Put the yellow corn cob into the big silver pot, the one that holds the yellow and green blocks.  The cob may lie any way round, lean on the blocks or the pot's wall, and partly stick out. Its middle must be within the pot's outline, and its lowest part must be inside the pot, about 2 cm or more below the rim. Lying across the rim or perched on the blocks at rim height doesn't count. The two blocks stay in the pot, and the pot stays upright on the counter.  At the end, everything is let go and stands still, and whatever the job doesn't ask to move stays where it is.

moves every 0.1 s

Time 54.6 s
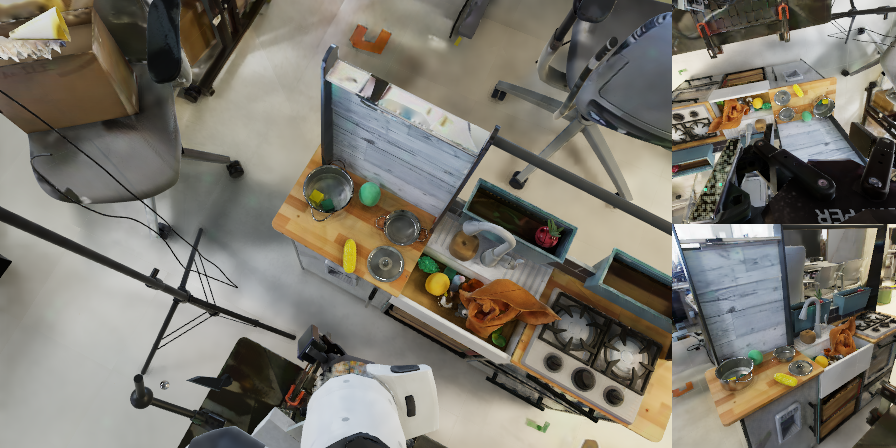C574 R501681256502596527422484560090e452621128

R500514508500499499500
R500528516500497499500
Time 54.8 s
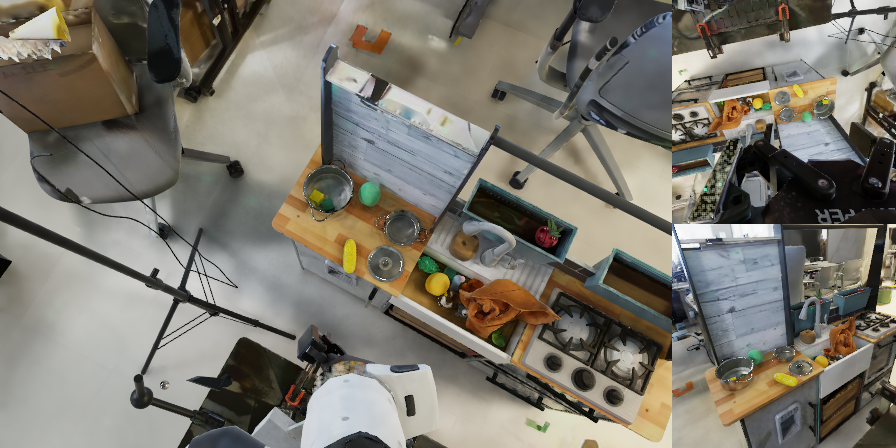C574 R501681256502596527422484560090e452621128

R499549528499495498500
R499565538498492497500
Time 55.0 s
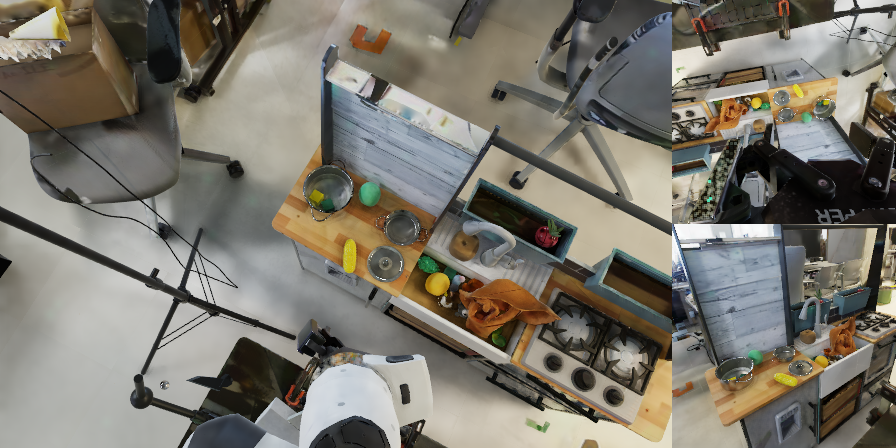C574 R501689260502596527420485559090e454619132

R500577546498490496494
R501583550497488496494
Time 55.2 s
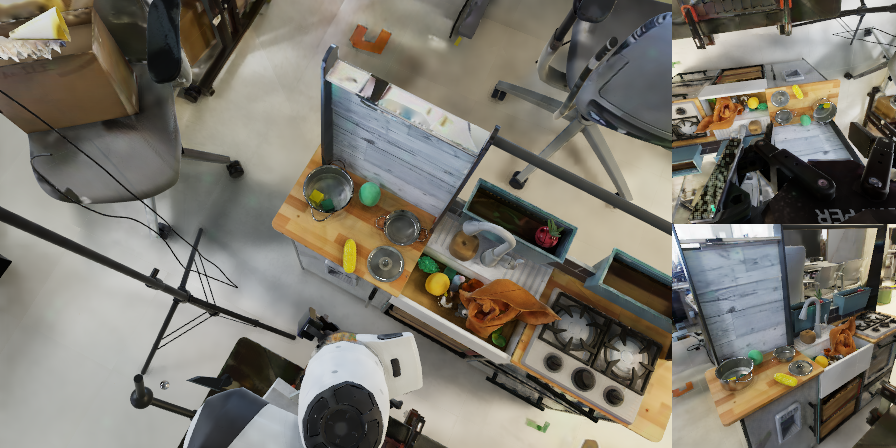C574 R500700266503596527418487555086e457617139

R502585551497487495493
R502585552497486495500
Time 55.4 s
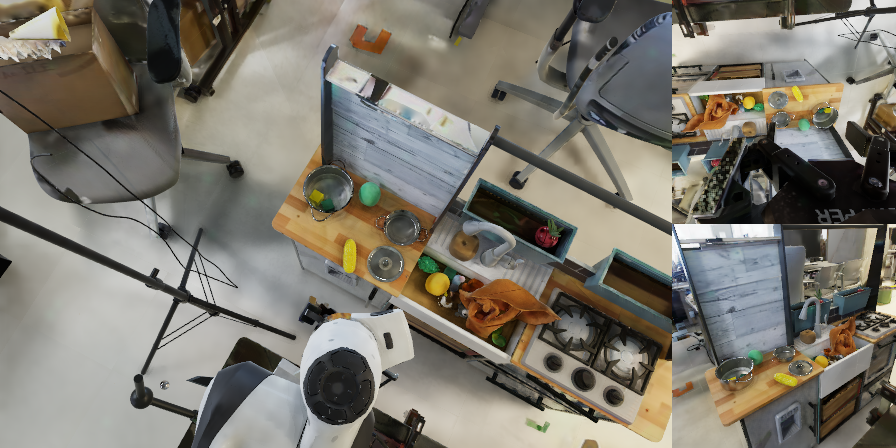C574 R500712273504597526414490551083e461614149

R502585553497485494500
R501585554497484494500
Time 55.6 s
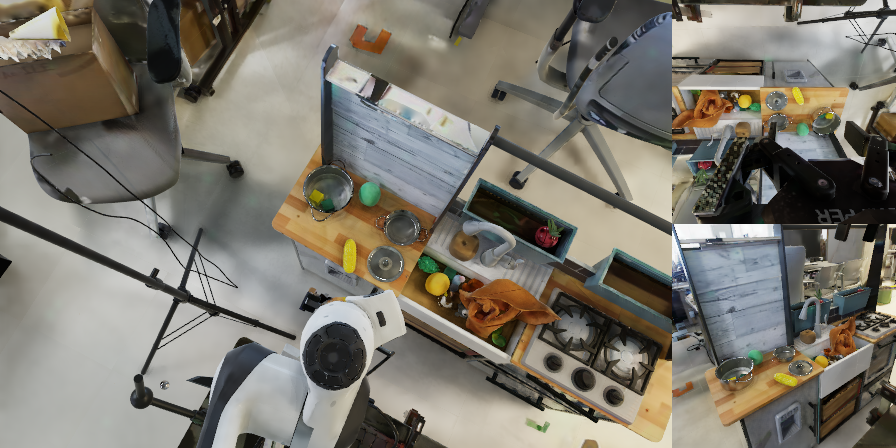C574 R500722277505597525412492546081e465613157

R501584556497484495500
R502583559497484495500
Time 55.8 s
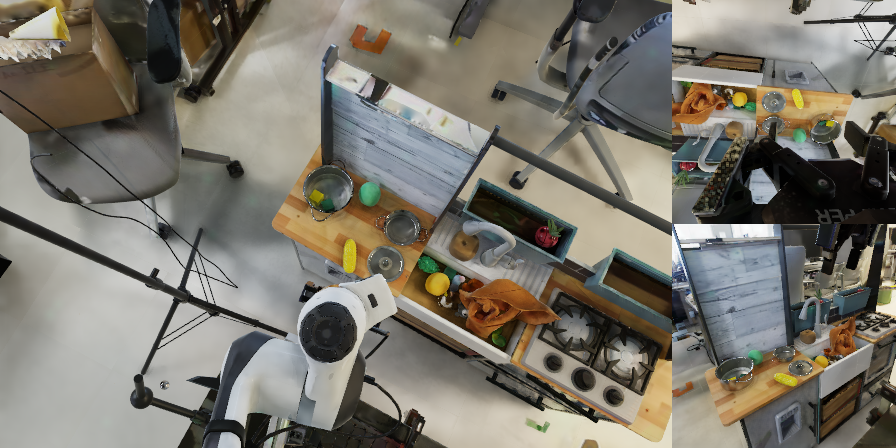C574 R500738284506597523407497537081e472614173

R503584561497485496494
R503585563497486496494
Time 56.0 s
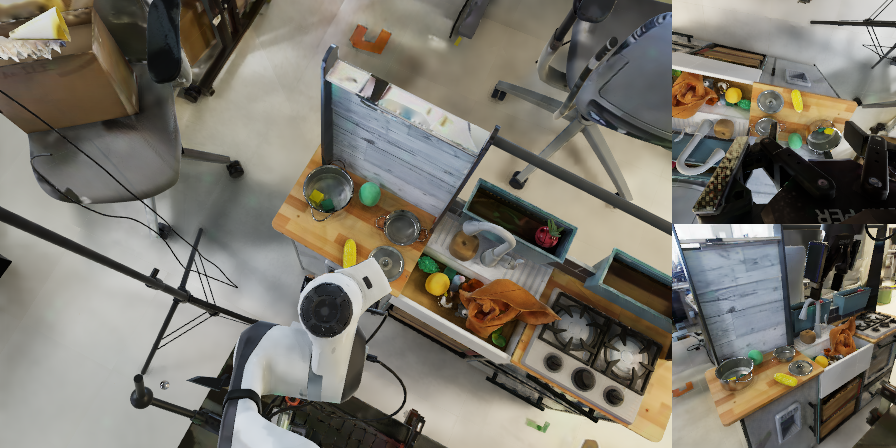C574 R500749291507597521404501529078e478618186

R503587563498488496493
R504589562499488496500
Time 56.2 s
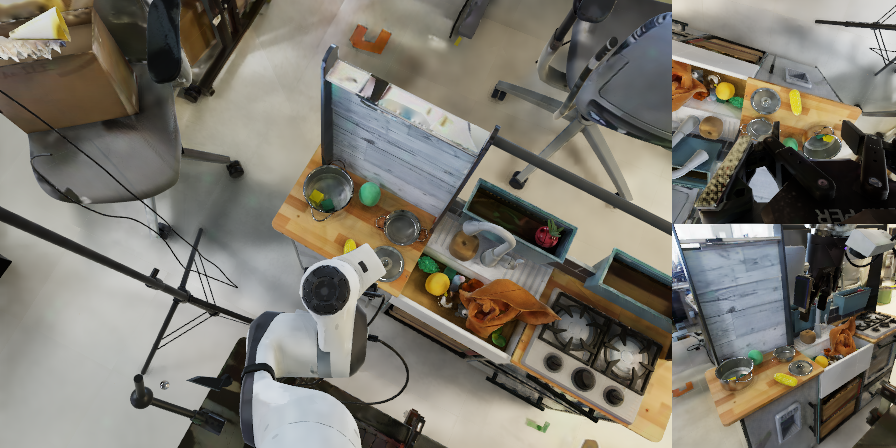C574 R500759296507598520403503524075e482622195

R504587558499490496500
R505585555499490496500
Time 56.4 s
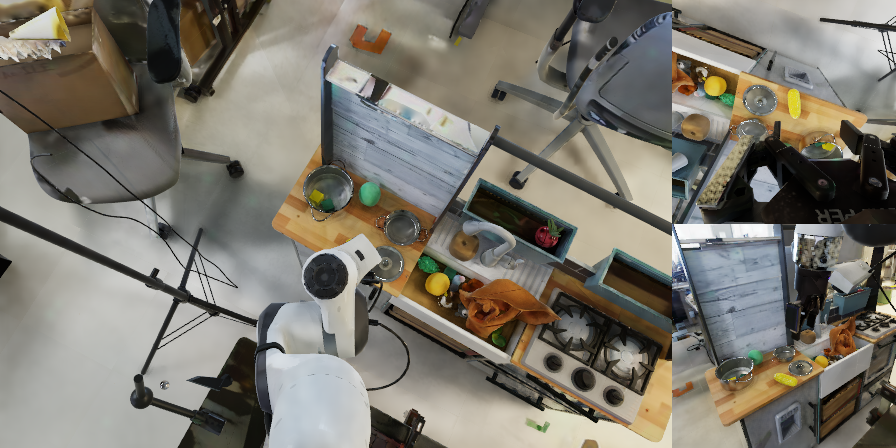C574 R500774304508598519401505516073e486632210

R506577549500492496500
R507569544500493496500
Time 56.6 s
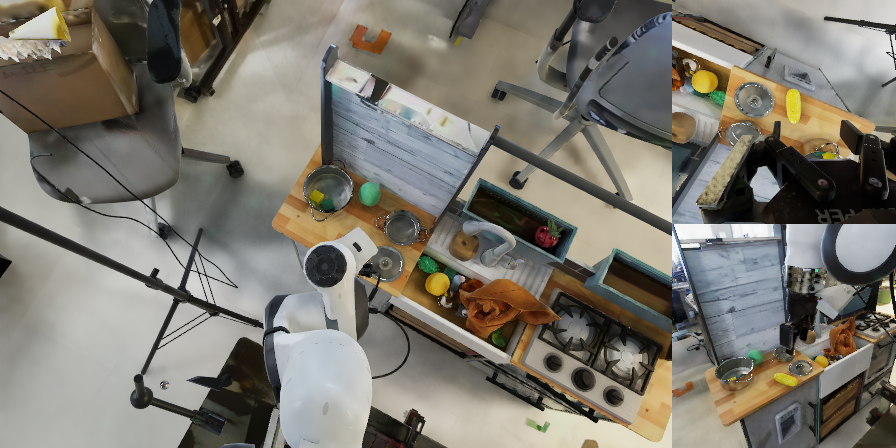C574 R500786309508598518401506512073e487641218

R507558536501496497500
R508549531502497497500
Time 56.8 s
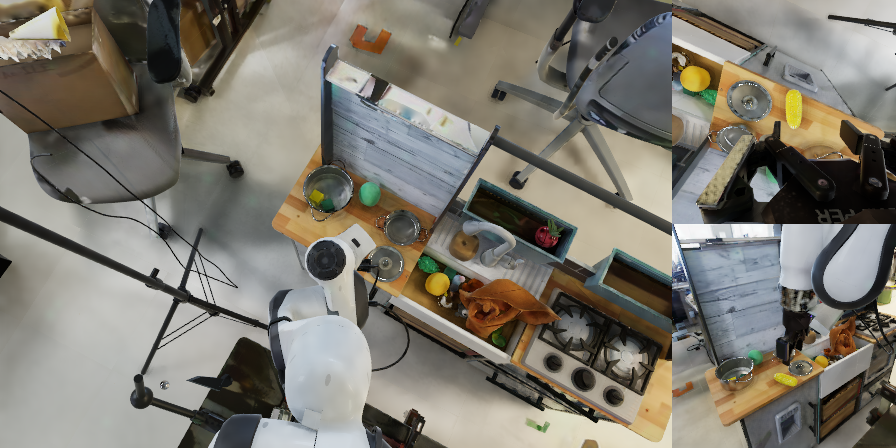C574 R500795312508598518401507510073e487648224

R508537525502498497500
R508528520502499498500
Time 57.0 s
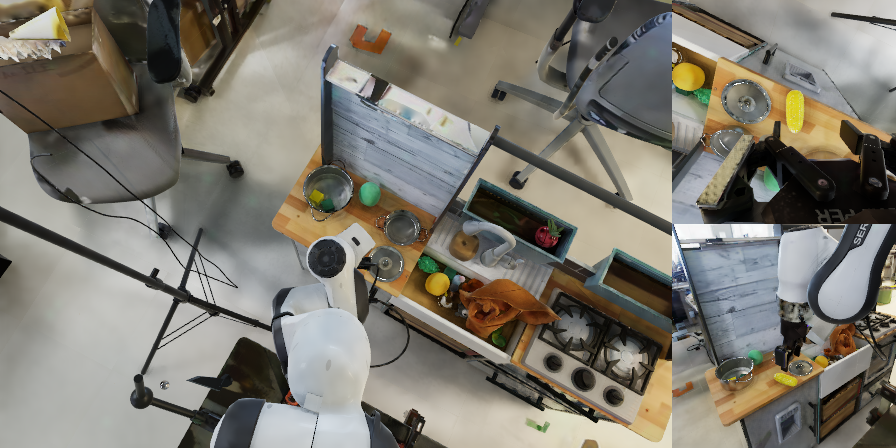C574 R501801314509598518401507509073e488653228

R506516516
R505507514
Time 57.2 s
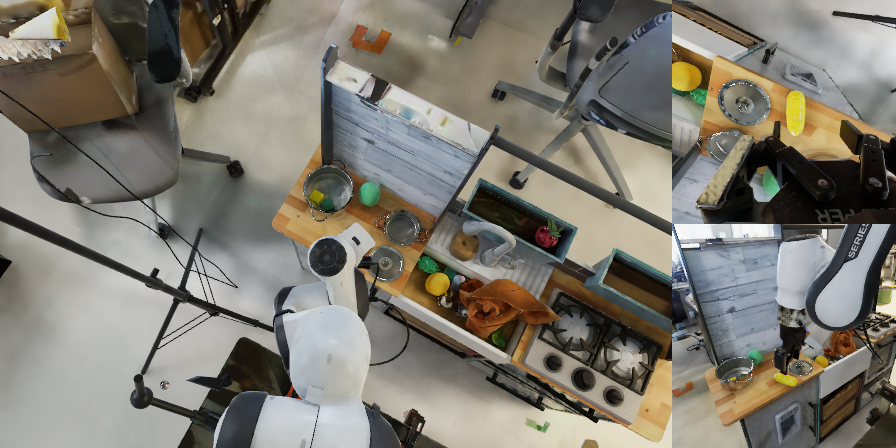C574 R501803315509598518401507509073e488656229

R505502512
R504500510
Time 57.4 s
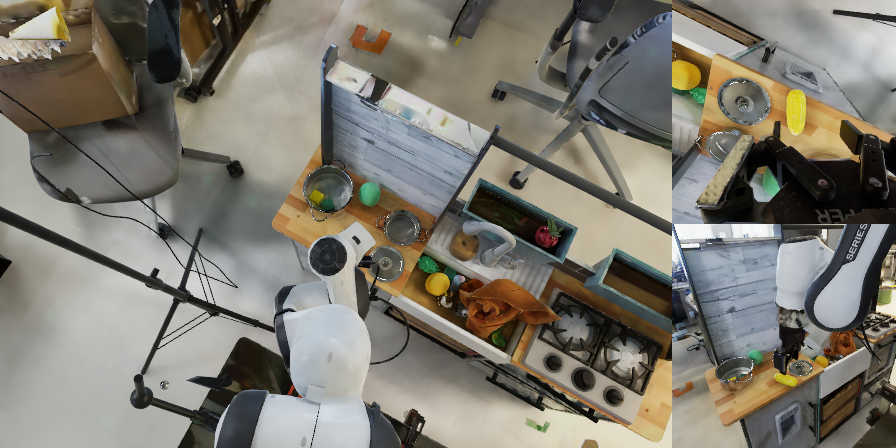C574 R501804316509598518401507509073e488656229

R504500509
R504501508
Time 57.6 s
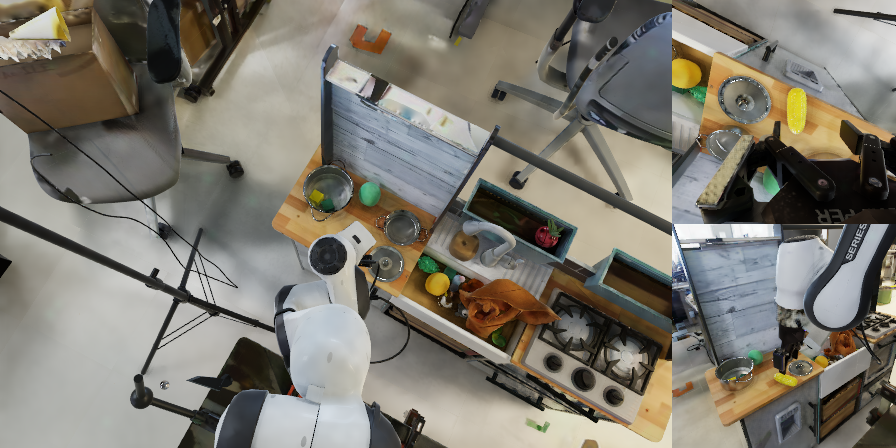C574 R502803316509598518401508509073e488656229

R503501507
R502502505
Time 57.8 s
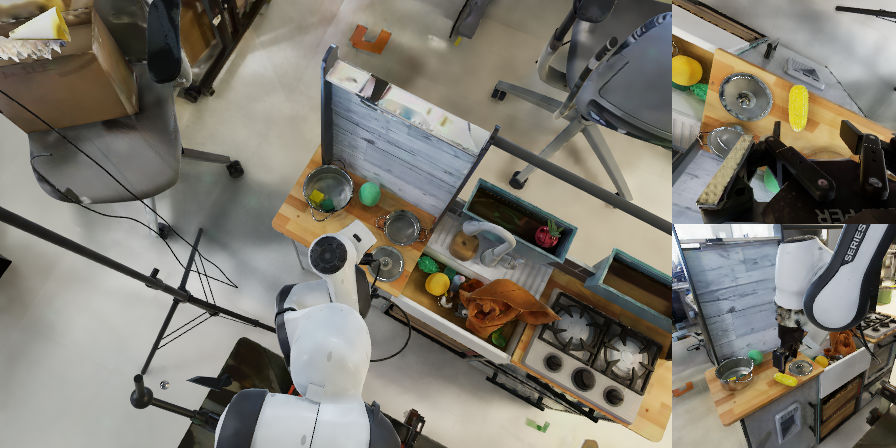C574 R502803318510598519401508509073e488657230

R501502503
hold
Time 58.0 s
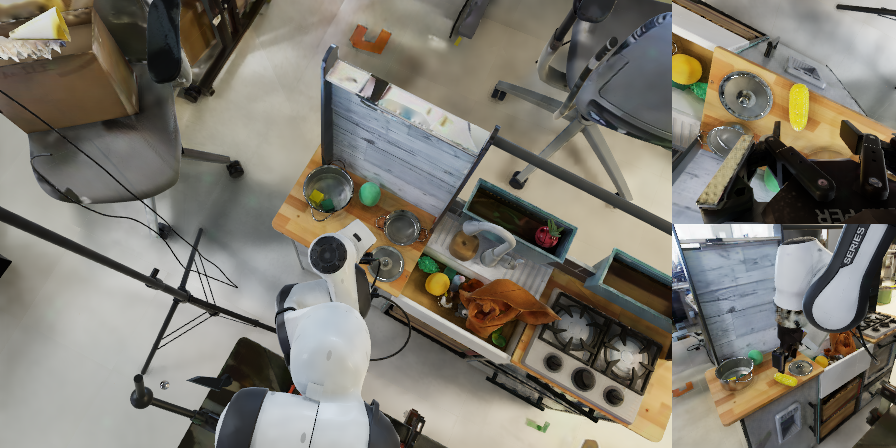C574 R502804318510598519401508509073e488657230

hold
hold
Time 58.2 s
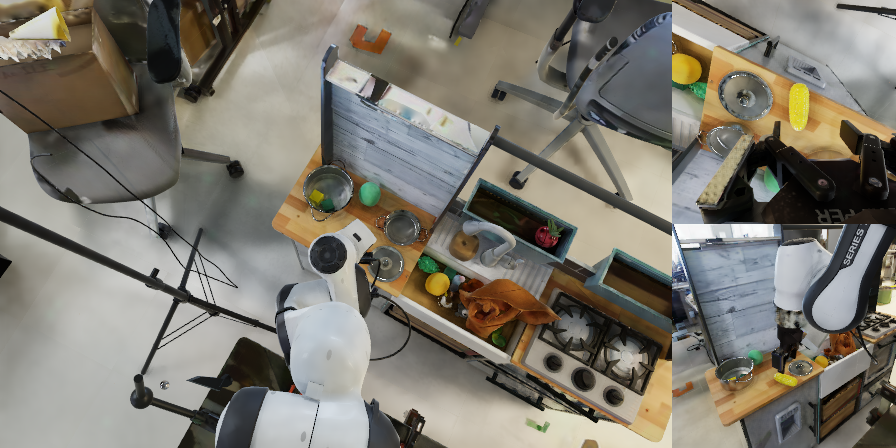C574 R502804318510598520401508509073e488658230

hold
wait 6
R502510501500499500481
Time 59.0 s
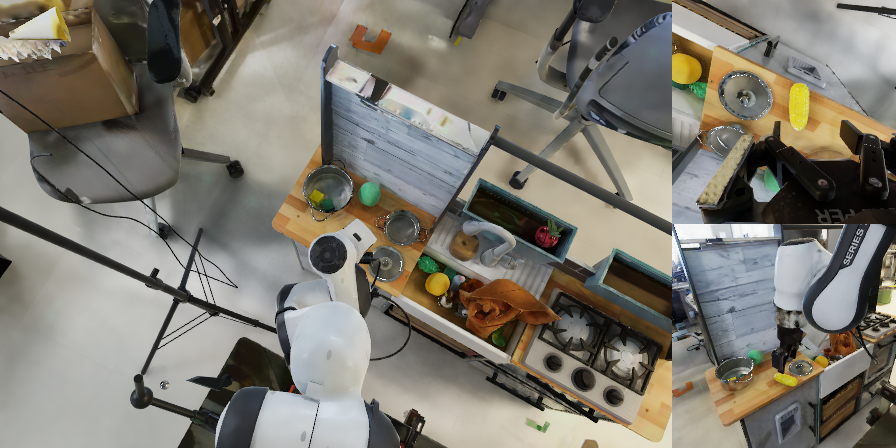C574 R502804318510598520401508509072e488658230

R505521503500498500481
R506535505500497500484
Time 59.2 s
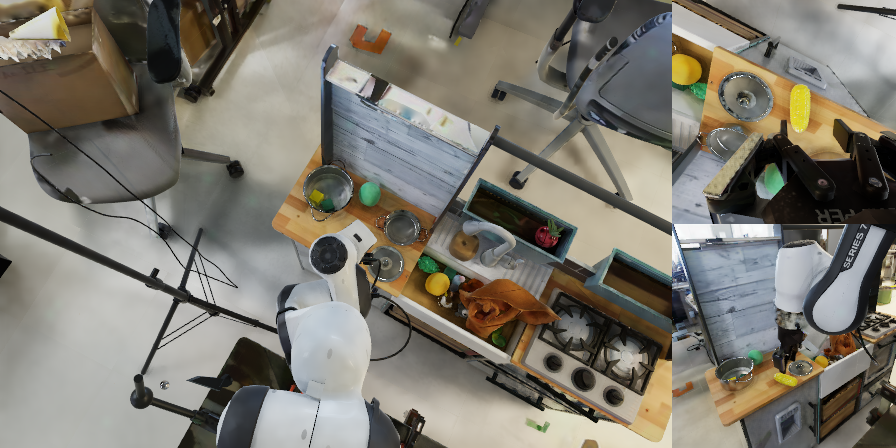C574 R503806318510598519401509509057e488659231

R507547508500497500495
R506549509
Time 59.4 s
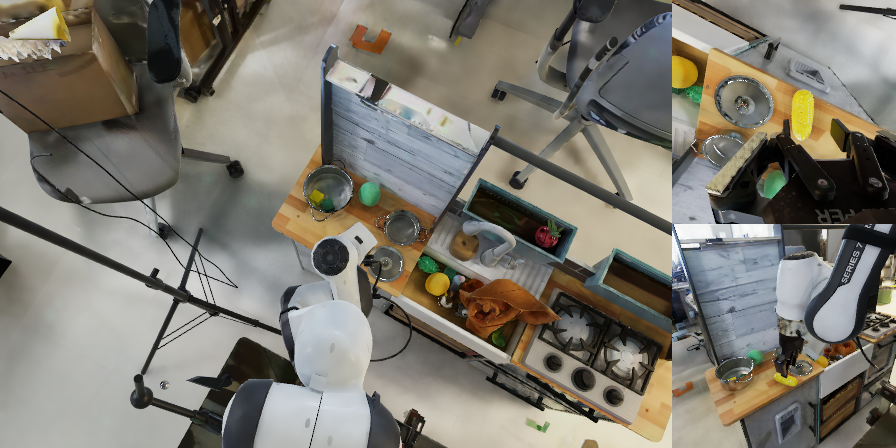C574 R504810318510598519401509508054e488662232

R506547510
R505537510
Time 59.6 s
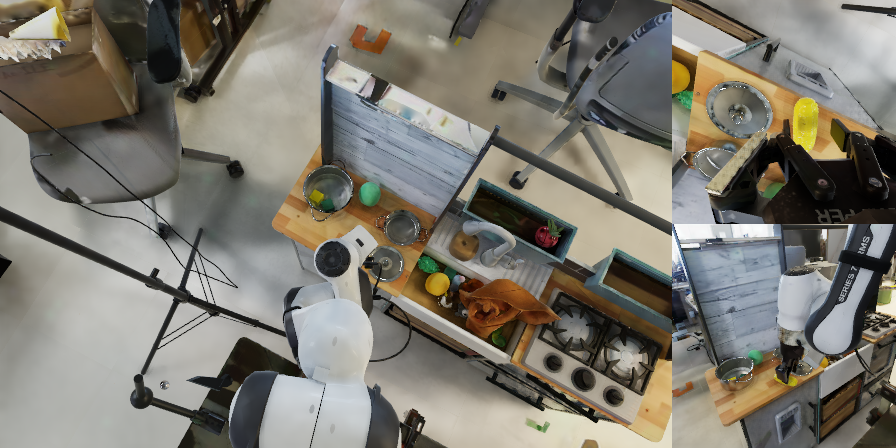C574 R504819318510598519401508508054e489669235

R504527510
R503517509
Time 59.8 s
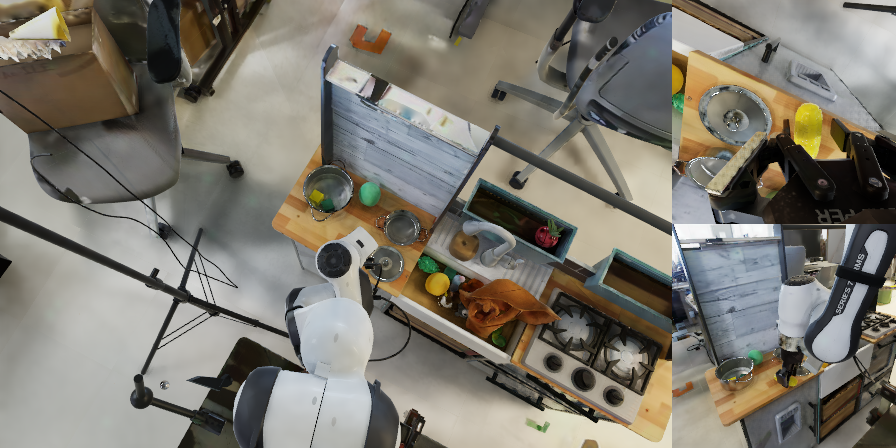C574 R505823319510598519401508508054e489673236

R502511508
R502506507501498500460
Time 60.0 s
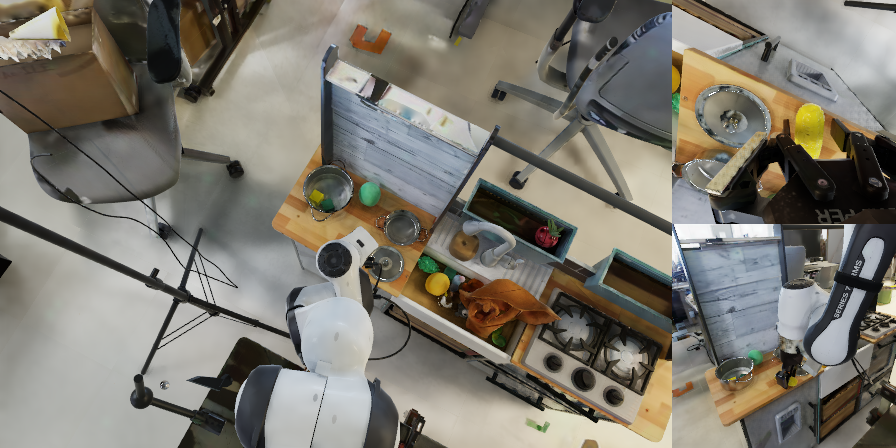C574 R505824320510598519401508508053e490675236

R502504505501498500460
R501503504501498500460
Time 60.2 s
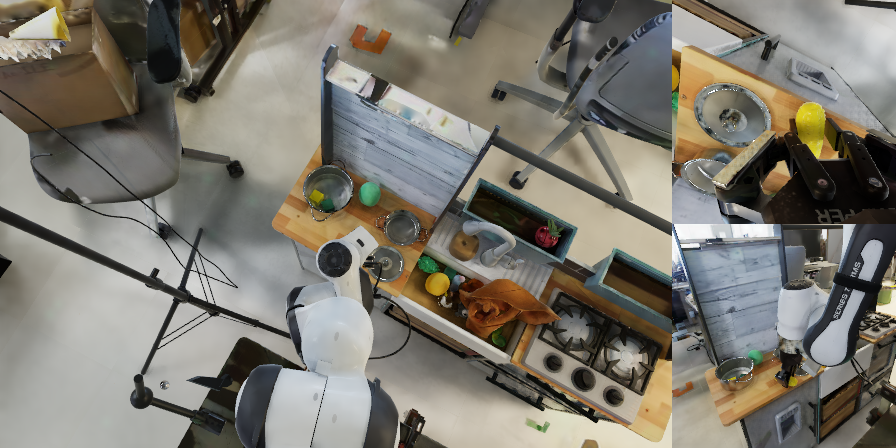C574 R505824320510598520401508508037e490675236

R501502503500498500460
R501502502500498500467
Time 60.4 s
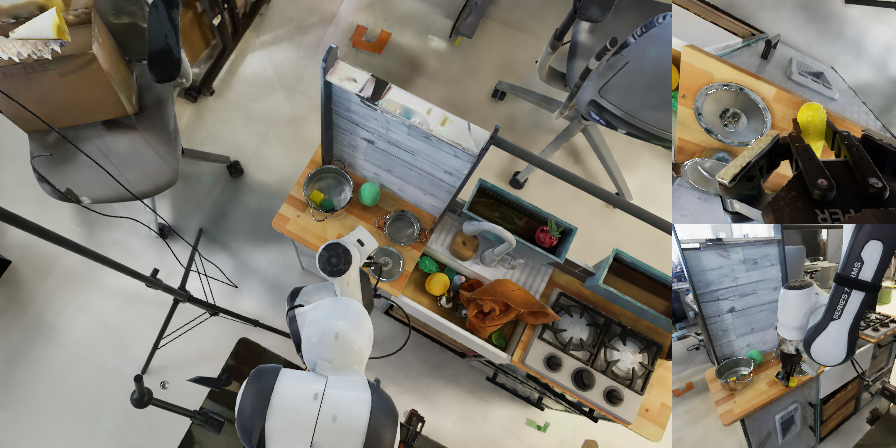C574 R505824320510598520401508508033e490675236

R501503502500498500468
R501503502500498500468
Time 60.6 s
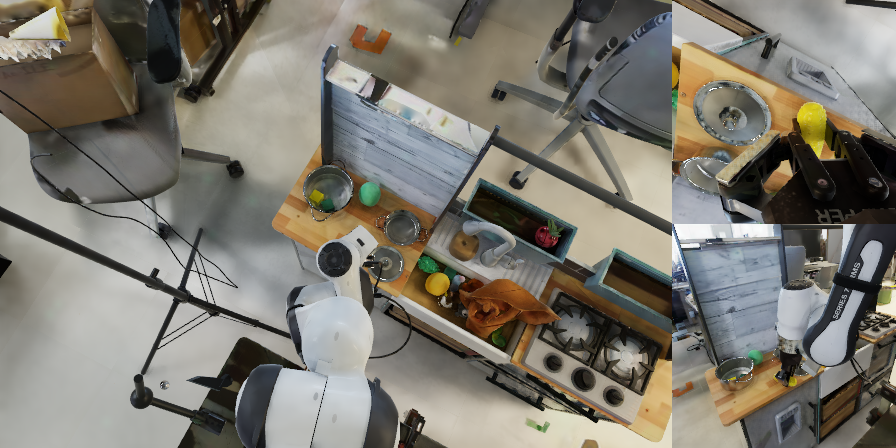C574 R505824320510598520401509507033e490676236

R501502501
R501502500
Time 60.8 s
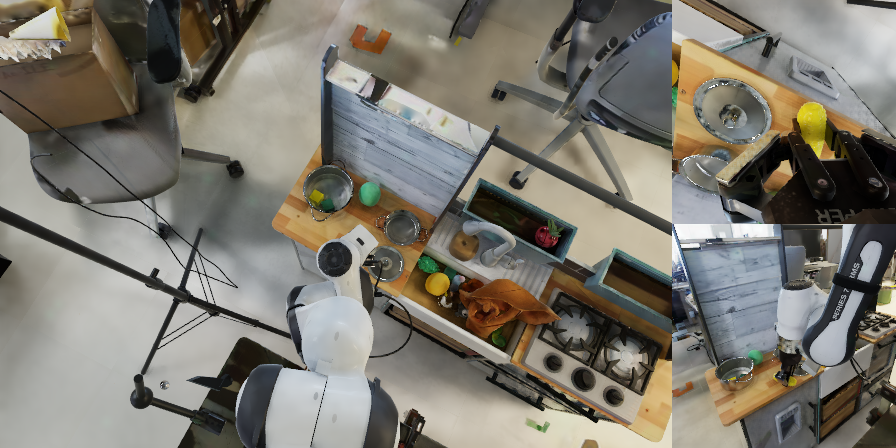C574 R505824321510597520401509506033e490676236

R500502500
R500502499
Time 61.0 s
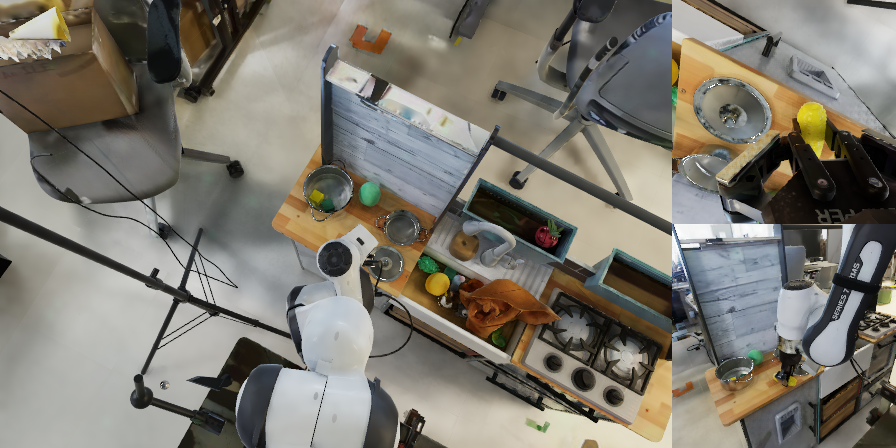C574 R505824321510597520401509506033e490676236

R500502499
R500501499
hold
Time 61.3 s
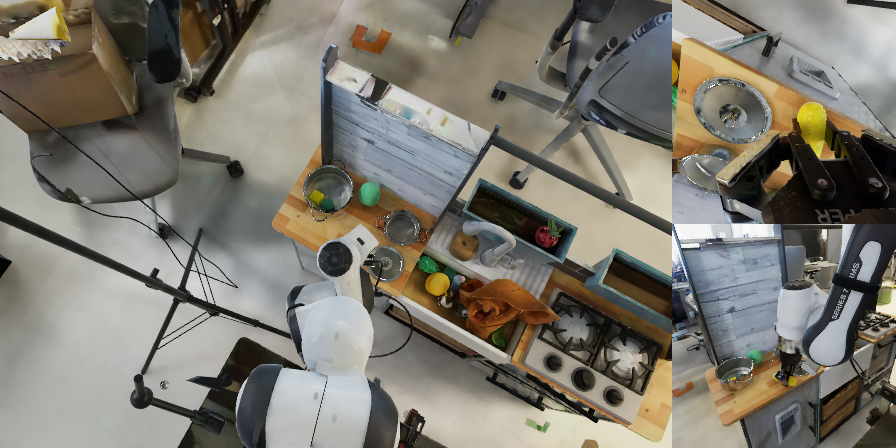C574 R505824321510597520401509506033e490676236

hold
R499491498
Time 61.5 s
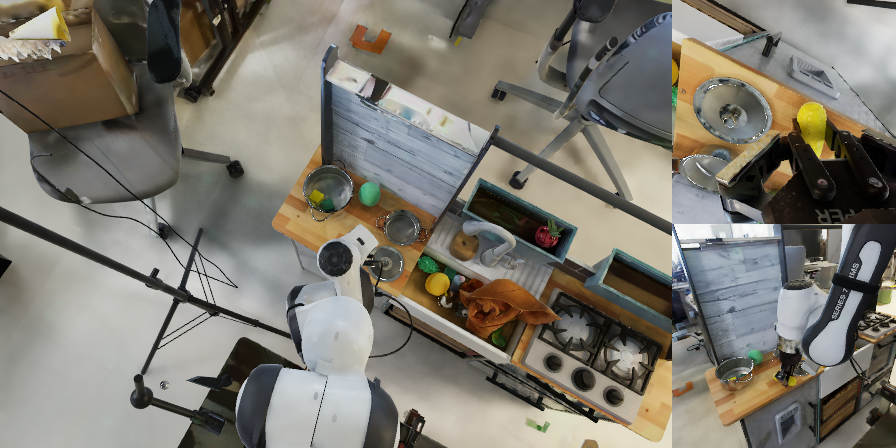C574 R505824321510597520401509506033e490676236

R498482497
R496465496
R494448495
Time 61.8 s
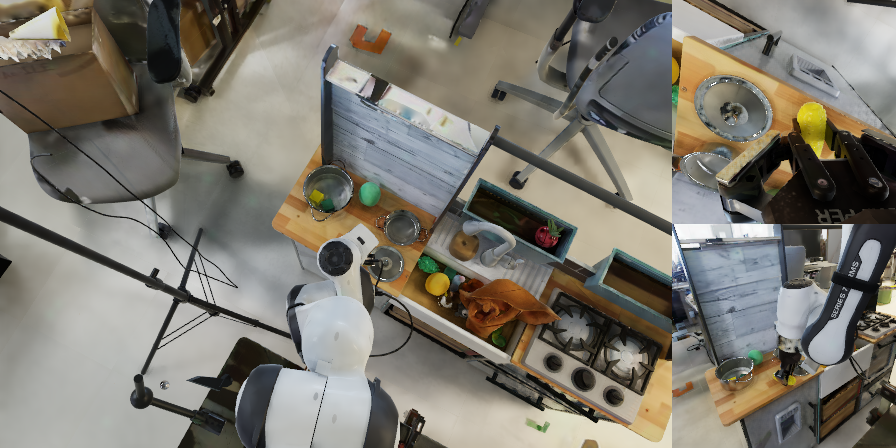C574 R505822322510597521401509506033e490675236

R490433506501500501490
R485426515501500502490
